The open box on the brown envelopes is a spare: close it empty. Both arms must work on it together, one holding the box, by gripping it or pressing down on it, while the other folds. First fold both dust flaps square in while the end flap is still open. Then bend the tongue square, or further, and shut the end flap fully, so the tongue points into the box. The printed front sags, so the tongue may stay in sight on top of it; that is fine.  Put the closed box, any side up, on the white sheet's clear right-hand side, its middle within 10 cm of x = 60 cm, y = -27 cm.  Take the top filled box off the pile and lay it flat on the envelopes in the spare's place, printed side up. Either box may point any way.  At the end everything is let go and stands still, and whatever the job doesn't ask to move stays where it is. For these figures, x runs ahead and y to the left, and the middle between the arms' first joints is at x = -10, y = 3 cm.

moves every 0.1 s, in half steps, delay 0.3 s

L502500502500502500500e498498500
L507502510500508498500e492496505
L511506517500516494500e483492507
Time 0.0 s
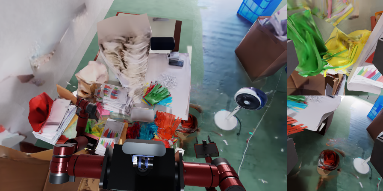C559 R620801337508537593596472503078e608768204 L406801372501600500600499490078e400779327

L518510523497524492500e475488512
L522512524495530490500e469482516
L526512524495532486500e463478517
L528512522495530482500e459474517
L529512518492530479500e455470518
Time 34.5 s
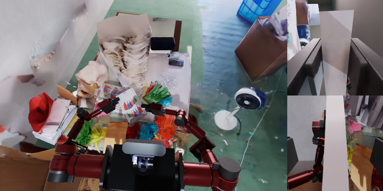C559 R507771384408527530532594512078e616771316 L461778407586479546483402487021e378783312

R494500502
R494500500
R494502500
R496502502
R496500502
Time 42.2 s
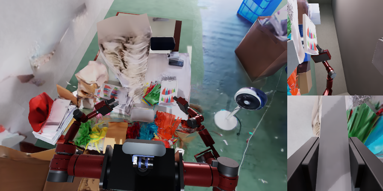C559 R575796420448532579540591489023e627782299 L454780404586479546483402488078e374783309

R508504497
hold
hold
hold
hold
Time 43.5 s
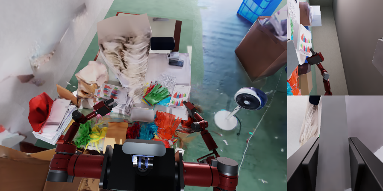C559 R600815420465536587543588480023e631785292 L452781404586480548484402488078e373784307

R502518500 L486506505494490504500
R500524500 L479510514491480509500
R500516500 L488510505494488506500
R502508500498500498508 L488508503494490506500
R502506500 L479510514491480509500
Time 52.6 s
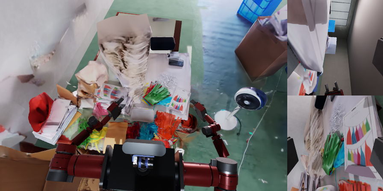C559 R613796408466537586543588480078e644783280 L467795412560501580494400506078e379787307

L507498510498500500495
L502498502498500500495
L500498500502502500493
L500500500500500500493
L500500500500500500493
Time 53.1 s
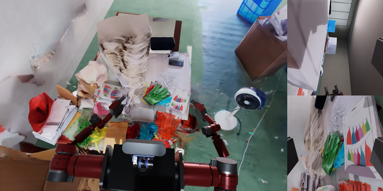C559 R613796408466537586543588480078e644783280 L470795416560502580494400507075e382786310

L502498500500500500493
L498500502500500498493
L500498500500502500493
L500502500498498500493
L502498500502500500493e504504496
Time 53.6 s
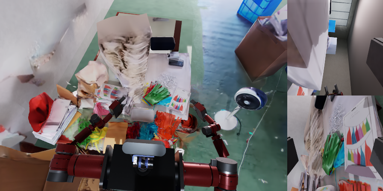C559 R613796408466537586543588480078e644783280 L470795416561502580494400506064e381786311

L500500500500500500493
L498502500498500500493
L500500500500500500493
L500500500500500500493
L500500500500500500493
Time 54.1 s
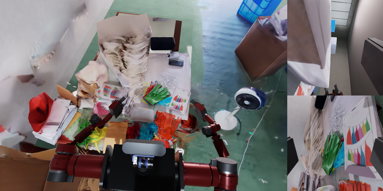C559 R613796408466537586543588480078e644783280 L470795416560502580494400507054e381786311

L500500500500500500493
L500500500500500500493
L500500500500500500493
L500500500500500500493
L500500500500500500493
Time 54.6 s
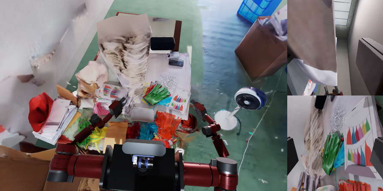C559 R613796408466537586543588480078e644783280 L470795416560502580494400507041e381786311

L500500500500500500493
L500500500500500500493
L500500500500500500493
L500500500500500500493
L500500500500500500493
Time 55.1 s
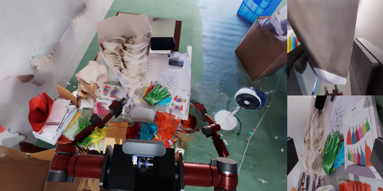C559 R613796408466537586543588480078e644783280 L470795416560502580494400507030e381786311

L500500500500500500493
L500500500500500500493
L500500500500500500493
L500500500500500500493
L500500500500500500493
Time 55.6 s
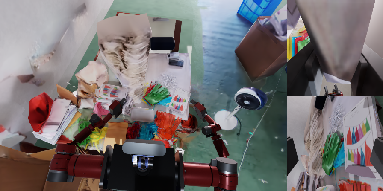C559 R613796408466537586543588480078e644783280 L470795416560502580494400507021e381786311

L500500500500500500493
L500500500500500500495
L500500500500500500507
L496478494
L491456489
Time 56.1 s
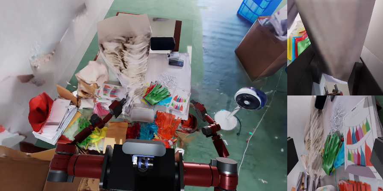C559 R613796408466537586543588480078e644783280 L470795416560502580494400507017e381786311

L489448487
L489448485
L493470492
L498492498
hold
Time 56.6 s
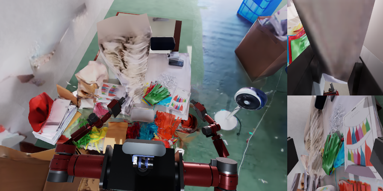C559 R613796408466537586543588480078e644783280 L468786414560502580494400507017e374782314

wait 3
Le500502498
L502500494504504500500e496500496
L501498486506510502500e487496493
L500500476506516504500e479494490
L498500468508520503500e473492488
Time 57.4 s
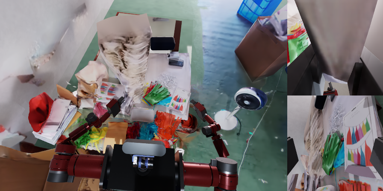C559 R613796408466537586543588480078e644783280 L467784413561501579494400506017e371780315

L497504460508522505500e471488486
L496506450509526507500e467486487
L495510440509530509500e465482485
L492516428507534511500e461478485
L486520421505538512500e459476483
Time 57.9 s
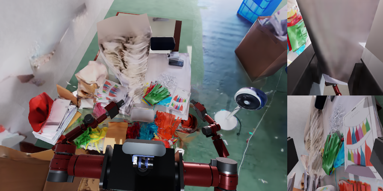C559 R613796408466537586543588480078e644783280 L468783404575498566498400499017e365778312

L481528409505540514500e459474483
L474532404503540516500e461472483
L466536396501542518500e461470483
L458538395499542518500e463468485
L450540394497542518500e465468487
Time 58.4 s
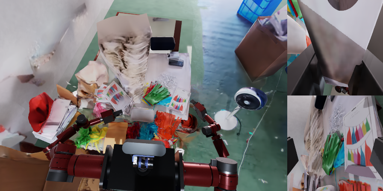C559 R613796408466537586543588480078e644783280 L466788384592503539506400493017e356772308

L444540394494540521500e469468486
L438536398494540521500e471468488
L434532405494538521500e473468490
L433526417491532519500e477470492
L434520423491528517500e479472492
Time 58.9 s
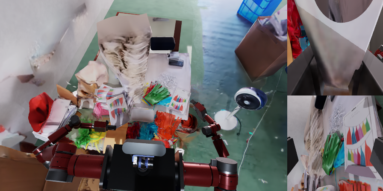C559 R613796408466537586543588480078e644783280 L453799351598521495521403489017e346763304

L441516436493524515500e483476493
L452512450493520513500e490482497
L465506467495514510500e492488499
L481502481496508504500e496492498
L493500492e498498500
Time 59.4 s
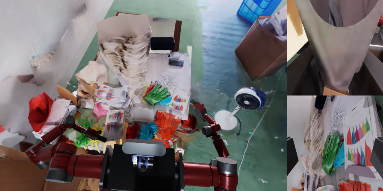C559 R613796408466537586543588480078e644783280 L436805330587535466533406488017e340757302

hold
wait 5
L500512500
L502524498
L504526496
L504526496502498500500
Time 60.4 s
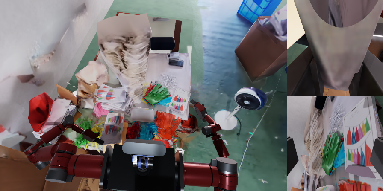C559 R613796408466537586543588480078e644783280 L433805327584537460535407489017e340755302

L502522498
L500516498
L500514498
L502514498
L502516500
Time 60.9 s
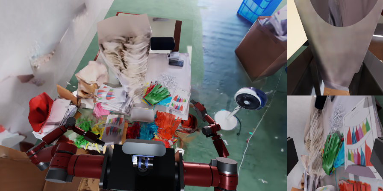C559 R613796408466537586543588480078e644783280 L433812326584537461536407488017e341758301

L500508500500500500540
L500502500500500500540
L500500500498500500536
L500500500498500500516
hold
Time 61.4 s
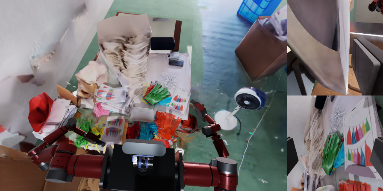C559 R613796408466537586543588480078e644783280 L433815326584537461536407488042e342760301

hold
hold
hold
L490500505
L479500512
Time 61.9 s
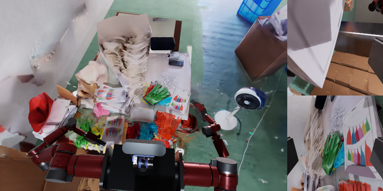C559 R613796408466537586543588480078e644783280 L433815326584537461536407488068e342760301

L475500514
L485500509
L485500507
L479498510
L475498512
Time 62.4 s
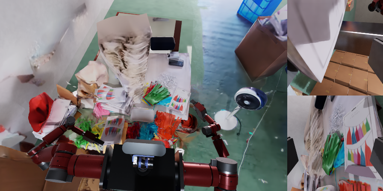C559 R613796408466537586543588480078e644783280 L429815327584537461536407489068e342760302

L477470512
L479440512
L479424510502500502506
L483416507502500502506
L482414505500502502506
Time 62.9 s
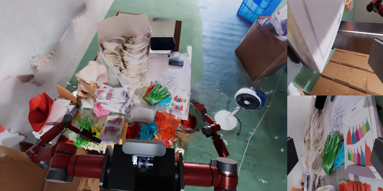C559 R613796408466537586543588480078e644783280 L424812330584537461535407489068e341757302

L480412506e477422508
L488450505e484446505
L494490502
hold
hold
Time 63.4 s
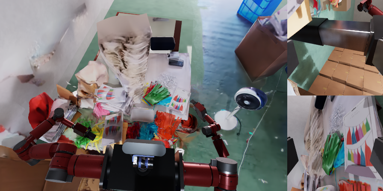C559 R613796408466537586543588480078e644783280 L420788332584537461536407488078e334740303

hold
hold
L503502512502496504495
L506506524505494508495
L506506526505494508495
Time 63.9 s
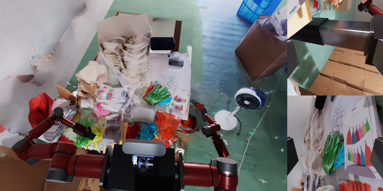C559 R613796408466537586543588480078e644783280 L419788332584538461536407488078e333738303

L508504525507494508495
L508504525507494510495
L506504522505496508500
L506504522505496508495
L508504525505494508495
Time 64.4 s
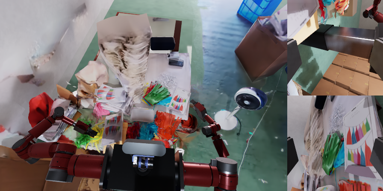C559 R613796408466537586543588480078e644783280 L421789338583545467543411486071e334737305

L508504525505494508495
L508504527505494508495e501488512
L508506527505494508495e501488512
L504504522505494508495
L506504522505494508495
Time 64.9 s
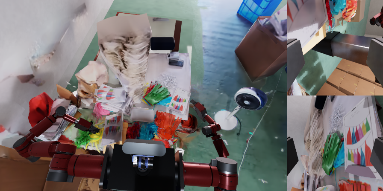C559 R613796408466537586543588480078e644783280 L423791345581553474551415485064e334737307

L506506526505494508495
L508504527507494508495
L508504525507494508495
L508504525505494508495
L508504521503496508495
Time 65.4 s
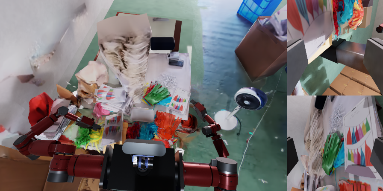C559 R613796408466537586543588480078e644783280 L424792352578560481558420484057e335736310

L508504521505496508495
L508504525507494508495e503488514
L508504525505494508495e503488516
L506504526505494508495
L508504527507494508495
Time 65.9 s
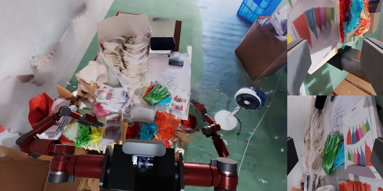C559 R613796408466537586543588480078e644783280 L426794358574567488565426484050e336737312

L508504521505494508495
L508502521504494506495
L508504523505494508495
L508506525505494508495
L510504527505494508495e510494519
